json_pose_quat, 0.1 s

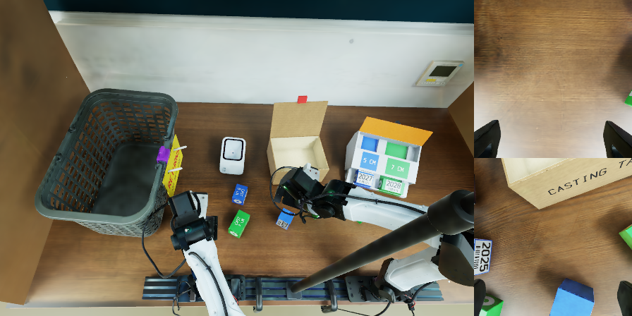R 257 3 134, 51 11 -85, -19 -95 -23, 96. L 166 295 104, 42 1 -91, 2 -100 0, 75. Camera -119 211 940, 54 -3 -84, 0 -100 4
{"right": {"position": [0.257, 0.003, 0.134], "rotation": [0.089, -0.955, 0.125, -0.255], "gripper": 0.096}, "left": {"position": [0.166, 0.295, 0.104], "rotation": [0.004, -0.977, -0.011, -0.215], "gripper": 0.075}}

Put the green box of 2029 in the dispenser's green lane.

{"right": {"position": [0.271, -0.015, 0.127], "rotation": [0.062, -0.943, 0.242, -0.221]}, "left": {"position": [0.166, 0.294, 0.104], "rotation": [0.004, -0.976, -0.010, -0.216], "gripper": 0.076}}
